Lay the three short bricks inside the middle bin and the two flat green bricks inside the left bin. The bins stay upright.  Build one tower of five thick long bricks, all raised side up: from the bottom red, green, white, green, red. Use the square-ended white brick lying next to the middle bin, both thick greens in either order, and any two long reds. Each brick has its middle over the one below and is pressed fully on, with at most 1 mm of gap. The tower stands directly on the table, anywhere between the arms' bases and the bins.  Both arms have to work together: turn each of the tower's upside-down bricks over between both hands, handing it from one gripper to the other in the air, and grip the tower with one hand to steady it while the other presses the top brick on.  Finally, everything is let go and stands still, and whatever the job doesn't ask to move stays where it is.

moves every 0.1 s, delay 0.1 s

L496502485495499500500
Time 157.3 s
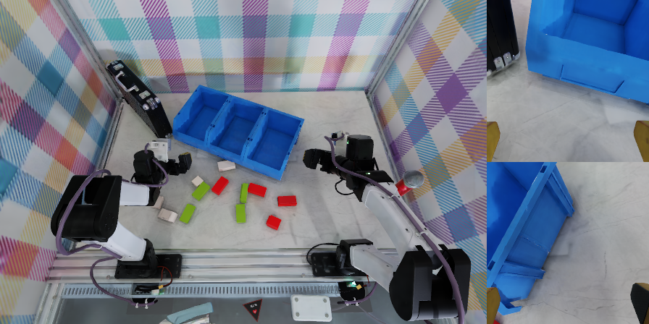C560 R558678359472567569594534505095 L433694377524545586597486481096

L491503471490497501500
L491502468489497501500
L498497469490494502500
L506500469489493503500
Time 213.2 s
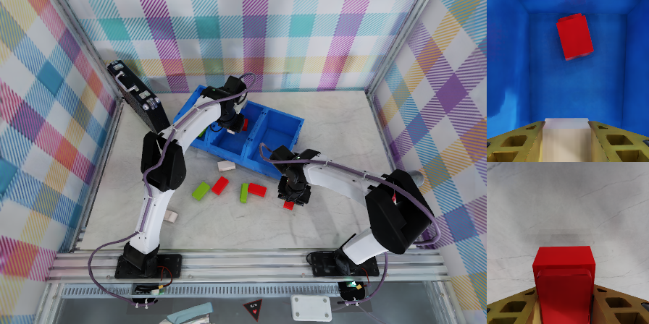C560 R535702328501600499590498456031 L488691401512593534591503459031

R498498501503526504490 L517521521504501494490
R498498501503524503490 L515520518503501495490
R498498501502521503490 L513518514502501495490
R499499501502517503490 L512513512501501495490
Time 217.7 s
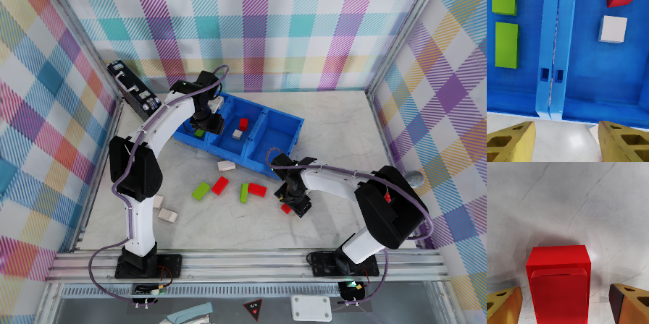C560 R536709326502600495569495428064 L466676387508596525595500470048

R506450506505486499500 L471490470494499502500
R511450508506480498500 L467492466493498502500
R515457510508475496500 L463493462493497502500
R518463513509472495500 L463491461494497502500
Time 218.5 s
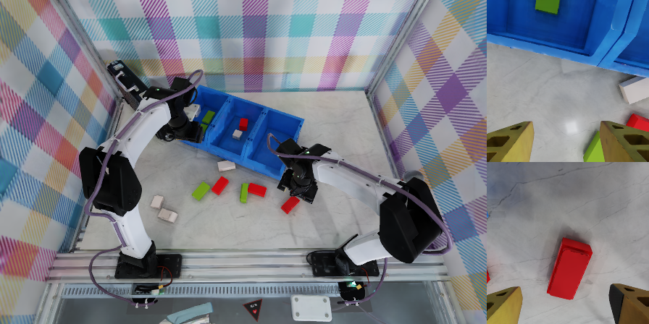C560 R538693333500600507592502460064 L448675375504598518598500480050

R514465521514469496500 L470498454491497501500
R513465521514469496500 L471498454492497501500
R511465522515469496500 L473499453492497501500
R509464524516469497500 L474500451491498501500
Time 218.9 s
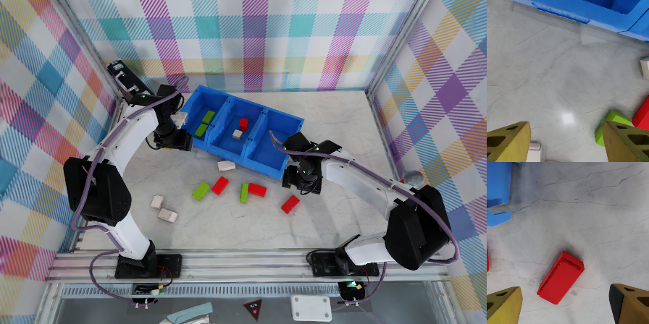C560 R541689337499599513598504482064 L440676367502599514599500485052

R505463527517471499500 L475501451491498501500
R502462531519473501500 L476502450491497501500
R502466529517473501500 L478503449491497500500
R502470525515474501500 L481503451491497500500
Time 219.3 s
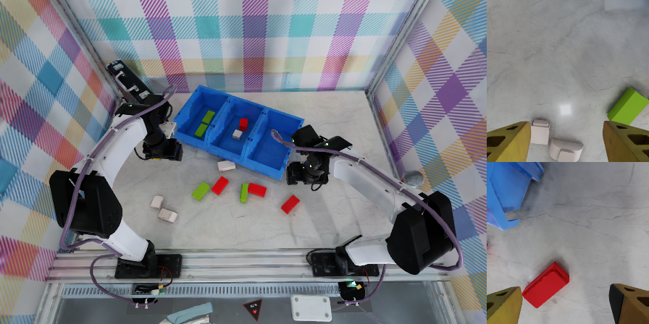C560 R545685342497598520600502509064 L432677357501600509600500491052

R500473520513478501500 L486502459493499500500
R498474517512482502500 L489502462493500500500
R497474515512486502500 L490502464493500500500
R497474515512489503500 L490502465493500500500
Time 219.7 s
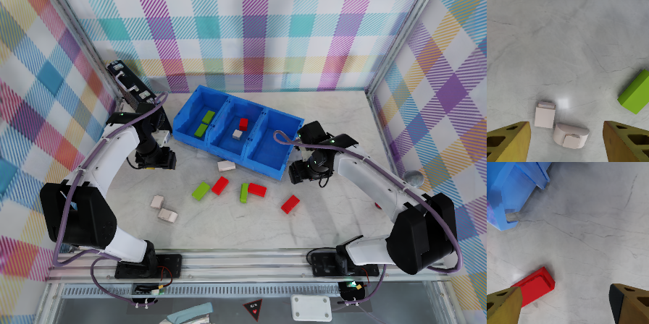C560 R547684344495598521597500526064 L428678350500600506600500495052

R497474515512491503500 L491501466493500500500
R497475515511492503500 L493501468494500500500
R497475514511494503500 L493501470494500500500
R496475513511495504500 L492502471494500499500
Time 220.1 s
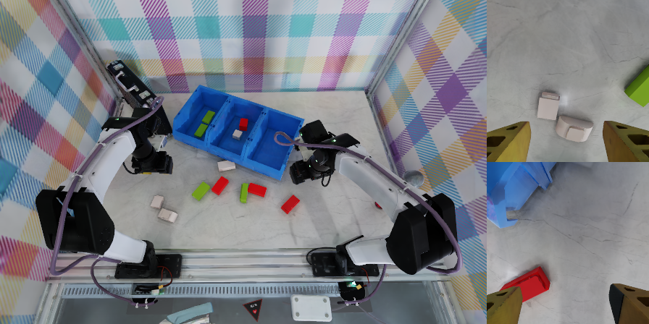C560 R547684345494598521595499531064 L426679347500600505600500497052

R496475513511496504500 L492502472494500499500
R496475513511497504500 L492502472493500499500
R496475513511498504500 L495501474494501500500
R496478512509498504500 L497500476494501500500
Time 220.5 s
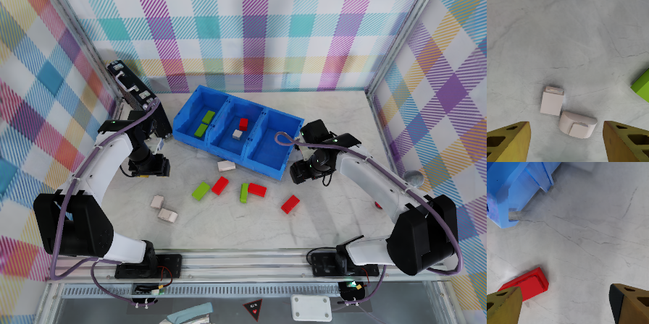C560 R547682346492596525594499533064 L424680345500600503600500499052

R497486508506499502500 L499500476495502500500
R498495504 L499499477495502500500
L499499477495502500500
L499499478495502500500
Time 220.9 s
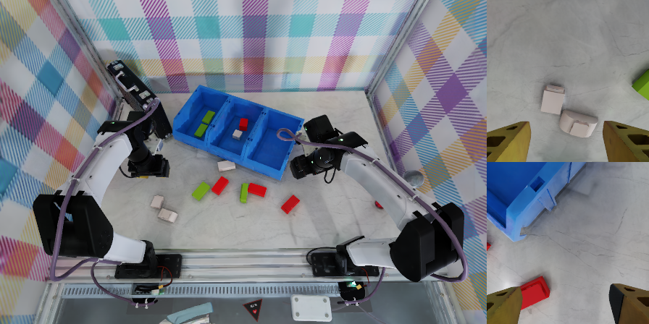C560 R546678348490595530594499534064 L424680344500600503600500499052

L499499481495502500500
L499500487496501500500
L499501493
L499501497
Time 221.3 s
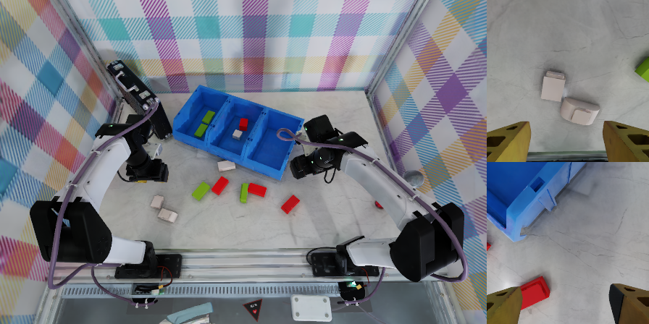C560 R546678348490595530594499534064 L424680340500600499600500498052

hold
hold
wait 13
L497508502503505500505
L494515503505511500505
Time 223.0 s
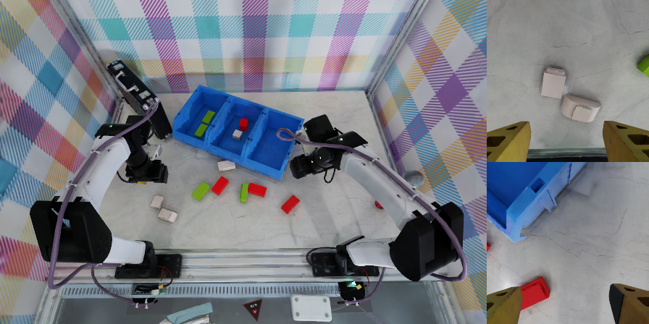C560 R546678348490595530594499534064 L423680339500600498600500497055

L490524498504514500507
L489525496503515500505
L493518500504512500500
L495516502504510500500
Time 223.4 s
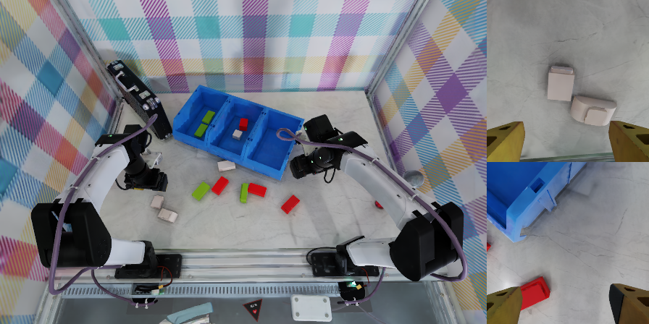C560 R546678348490595530594499534064 L420688335500600497599499487061

L496515504504509500500
L496516502503508500500
L497513502503506500500
L499512503503505500500
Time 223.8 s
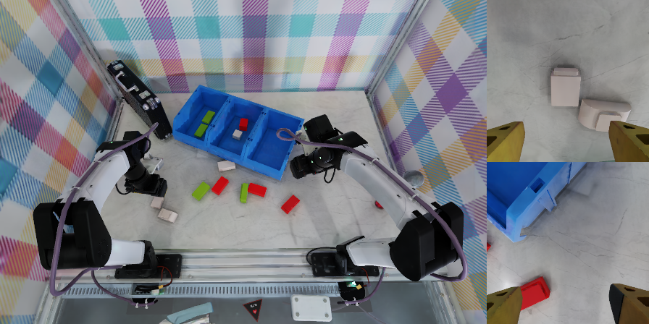C560 R546678348490595530594499534064 L419692334500600497598499481061

L500510504503503500500
L500510503502502500500
L500510503
L500511502
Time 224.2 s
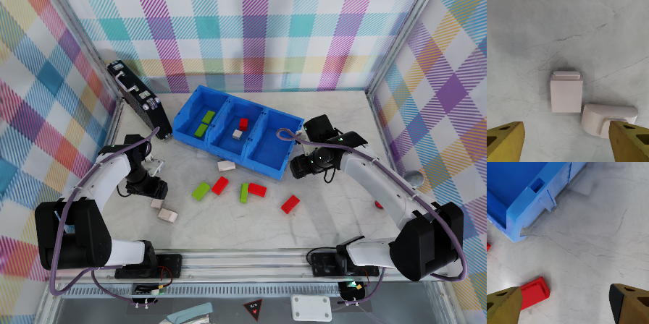C560 R546678348490595530594499534064 L419695334500600498598499478061

L500511502
L500509502
L500506503
L500505502
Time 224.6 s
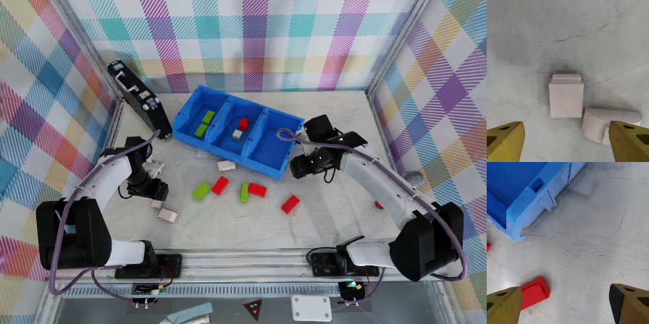C560 R546678348490595530594499534064 L419697334500600499598499478061

L500504502
L500504501
L500504501
L500504501
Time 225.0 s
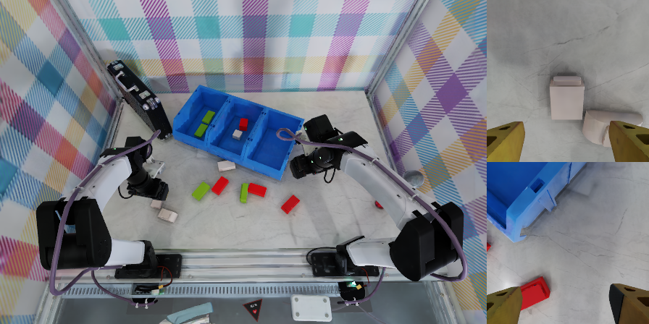C560 R546678348490595530594499534064 L419697334500600500598500478061

L500503501
L500502500
L500502500
hold
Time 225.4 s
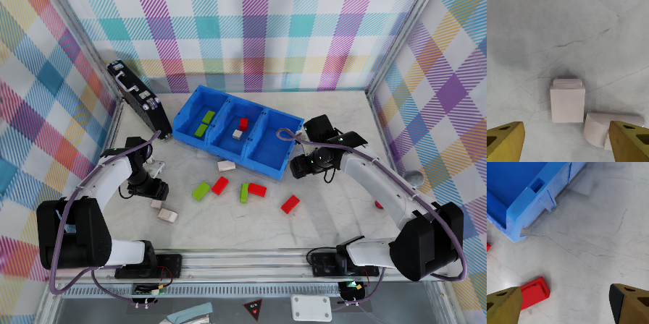C560 R546678348490595530594499534064 L419698334500600500597500477061

hold
hold
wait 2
L500508504501500500500
L500516509504501500500
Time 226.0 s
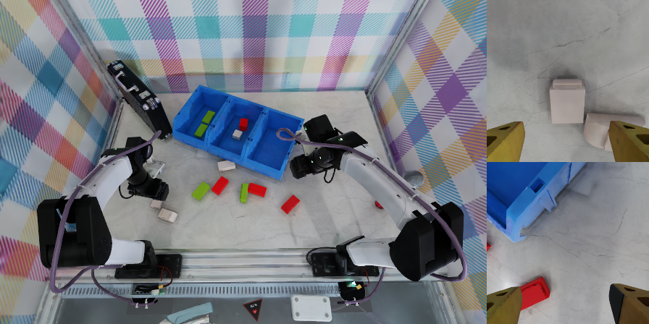C560 R546678348490595530594499534064 L419698335500600500597499477061

L500523508503501500500
L500525508503500500500
L500522506
L500520504502500500500
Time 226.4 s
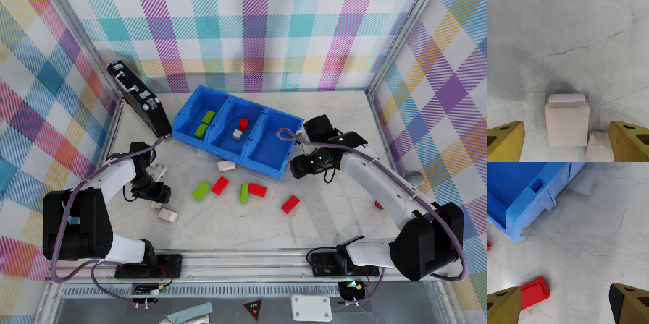C560 R546678348490595530594499534064 L419707334501600499597499477061

L500512501501500500500
L500505501500500500500
L500501501500500500496
hold
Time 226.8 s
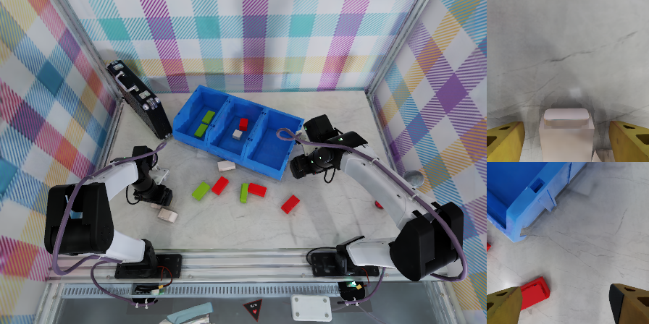C560 R546678348490595530594499534064 L419710334501600499597499477060

hold
hold
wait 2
L500499501500500500494
L500499501500500500494
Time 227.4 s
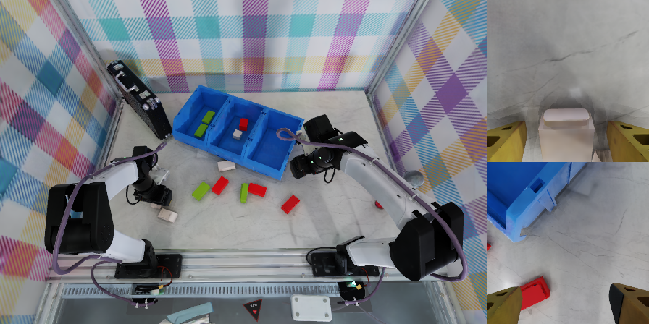C560 R546678348490595530594499534064 L419710334501600498597499477055

hold
hold
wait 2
L500499501500500500492
L500499501501500500492
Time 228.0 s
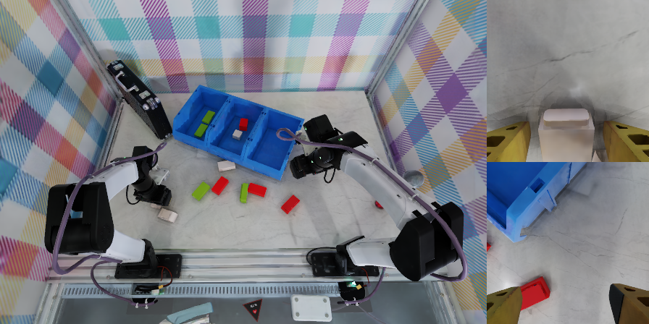C560 R546678348490595530594499534064 L419710334501600498597499477049

L500499502501500500475
L500500502501500500479
L501500498499500500489
L501500494497500500493
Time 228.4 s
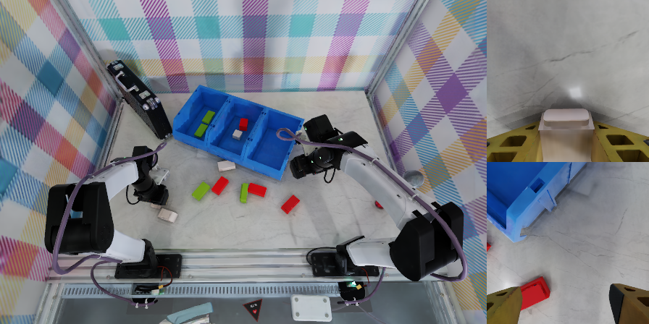C560 R546678348490595530594499534064 L419710334501600498597499477031

L503480497499499500493
L505459501501498500494
L514457513502498500504
L522464520503498499490
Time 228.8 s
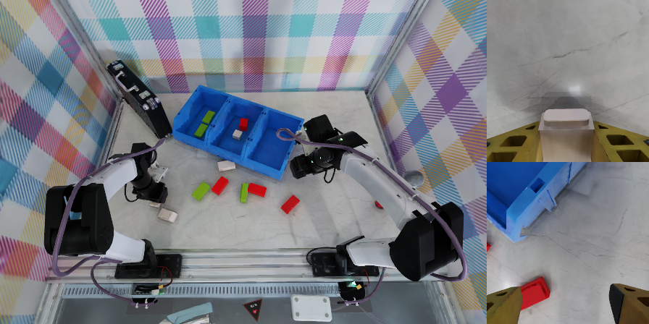C560 R546678348490595530594499534064 L419702337501600501597500477031

L530479518501499499490
L531488515499499499504
L531492515498499499500
L530490517499500499500
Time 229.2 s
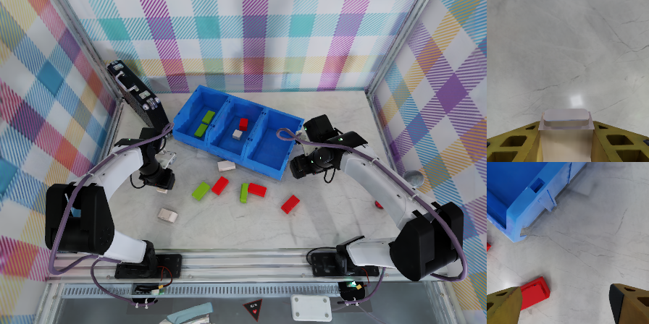C560 R546678348490595530594499534064 L429696345502600504597499474031

L530489518
L530489517500500500500
L529489516500500500500
L529490516500500500500
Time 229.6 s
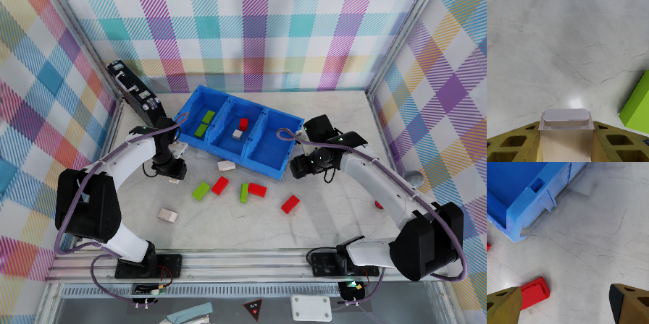C560 R546678348490595530594499534064 L439693353503600506596499471031

L528489517499500501500
L528490518499500501500
L527490517499500501500
L526490516500500502500
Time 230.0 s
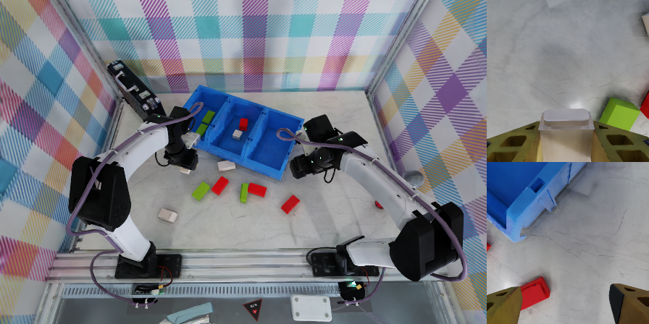C560 R546678348490595530594499534064 L449689361505600508595498468031

L526490515500501502500
L526490516
L526491516499501503500
L525491516499501503500
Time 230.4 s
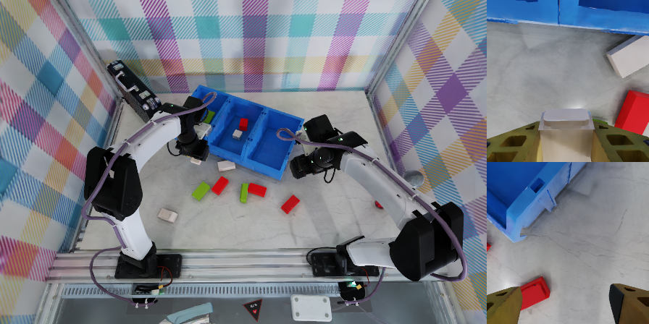C560 R546678348490595530594499534064 L457686367506599509594498465031

L525492514499501503500
L525491514499501503500
L525492514499501503500
L525492514499501503500
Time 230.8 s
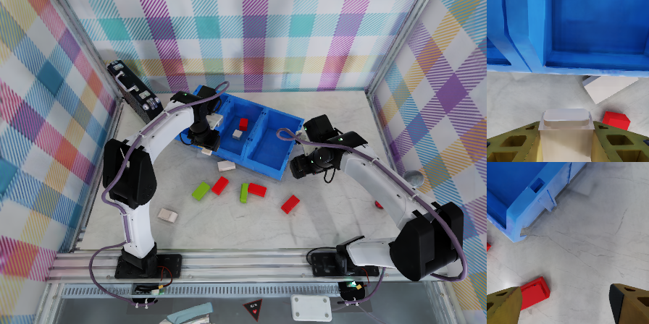C560 R546678348490595530594499534064 L468682376507599511592497462031

L525494514499501503500
L526495515499501503500
L526501519501501502500
L526507521502501502500
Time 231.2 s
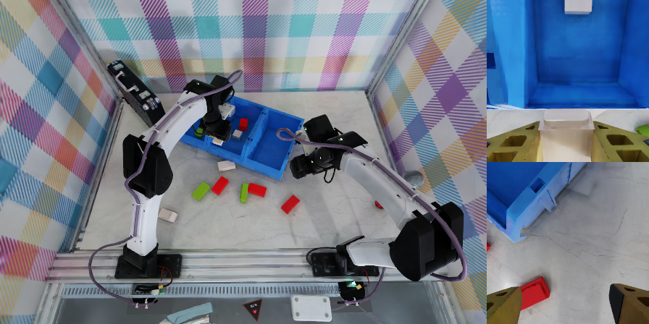C560 R546678348490595530594499534064 L477680383509599513591497459031

L516509512
L513517513501499502500
L511524514502499501500
L511531517
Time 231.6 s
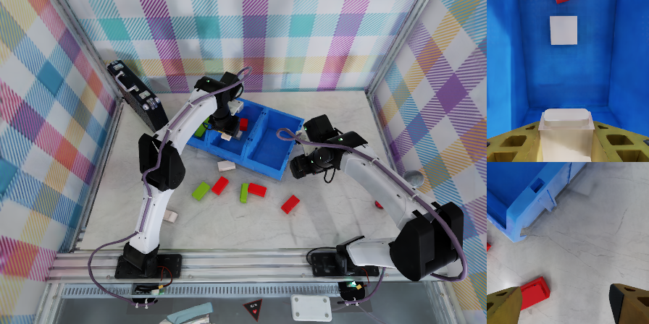C560 R546678348490595530594499534064 L483683388510599514590497457031

L510536518502499502500
L509536517
L507533516
L507525515503499501500
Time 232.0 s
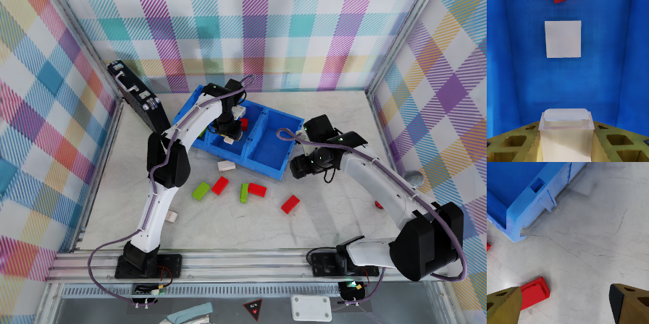C560 R546678348490595530594499534064 L485694391509599512590497457031

L505521512502499501500
L503519509
L502516507502499502500
L502513506
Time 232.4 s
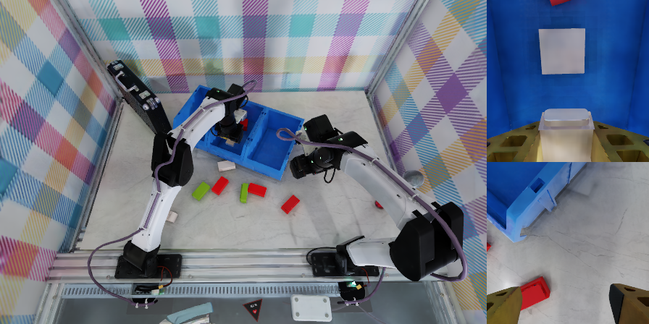C560 R546678348490595530594499534064 L486699393508599511590497457031

L501515505501499502500
L500518503500499503500
L499520502499499503500
L500518502499499503500
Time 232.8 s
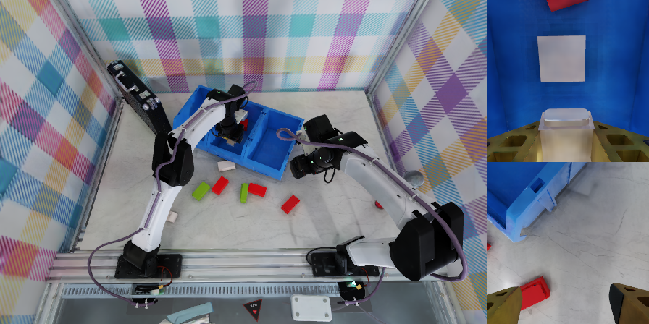C560 R546678348490595530594499534064 L486701393508599511590497457031

L500513503
L501509503
L502505504
L502503504502499501500
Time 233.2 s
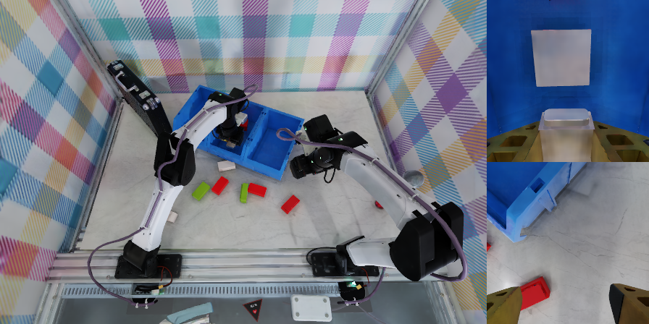C560 R546678348490595530594499534064 L486704393507599509590497457031

L502503504502499501500
L501504503
L500504503
L500503503
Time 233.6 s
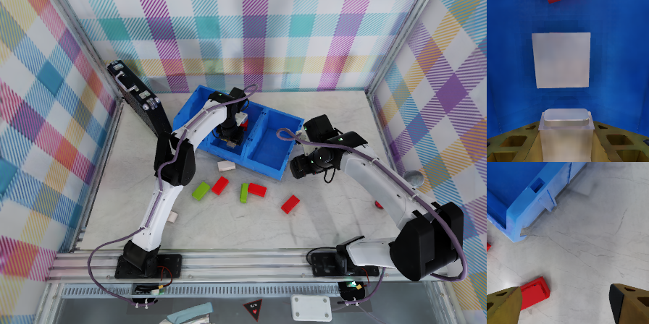C560 R546678348490595530594499534064 L486704393508599510590497457031

L500502503
L499501502
L499499502
L500498501
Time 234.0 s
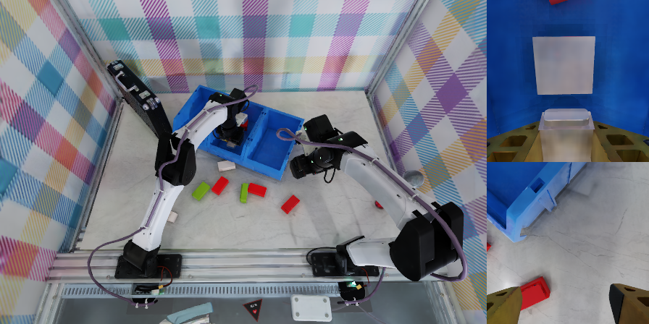C560 R546678348490595530594499534064 L486705394507599510591498458031

hold
L500498500
hold
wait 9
L500498500501500500514
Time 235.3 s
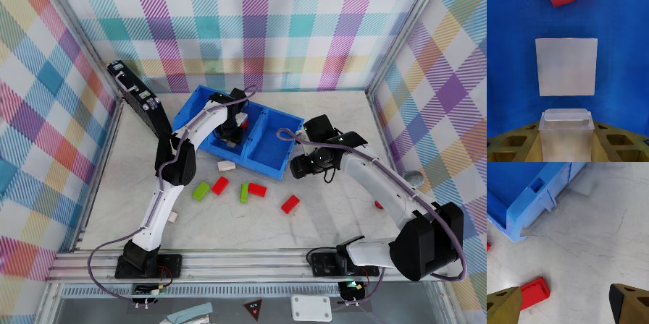C560 R546678348490595530594499534064 L486705394506599510591498458031

L500498500500500500514
L499498498500500501510
L498498496
L493484485497500502500
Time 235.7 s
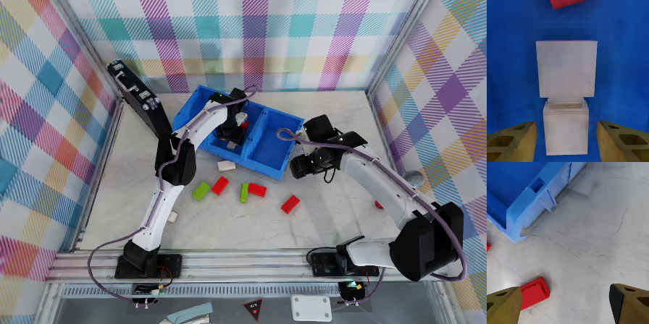C560 R546678348490595530594499534064 L486705394507599511591499458044

L488470473495500503500
L487447469497503502500
L486429467499505501500
L487429465501513500500
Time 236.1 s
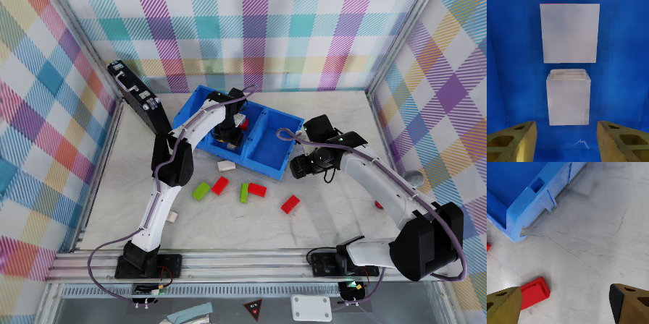C560 R546678348490595530594499534064 L483696389505599509591499458044

L485441459499521500500
L484464458498527502508
L485480462497530502508
L488491468498532502508
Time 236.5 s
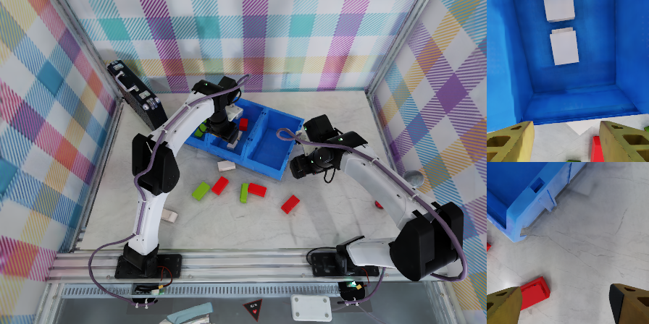C560 R546678348490595530594499534064 L478681379506599510581501442051

L491494475500532500505
L492495480502532499507
L493494484503532497505
L493495484503532497506
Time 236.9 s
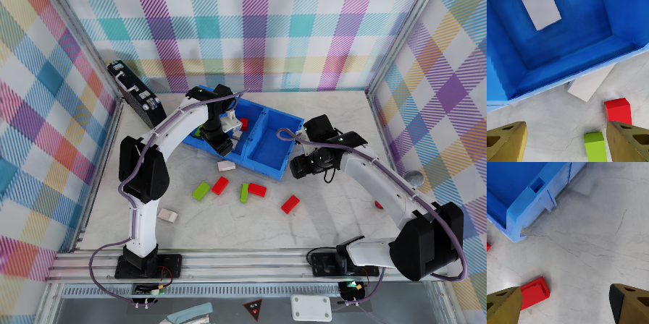C560 R546678348490595530594499534064 L473683371504600506561502421059

L493497482502531497500
L491499481501531498507
L491500480500530498505
L491500480500530498507
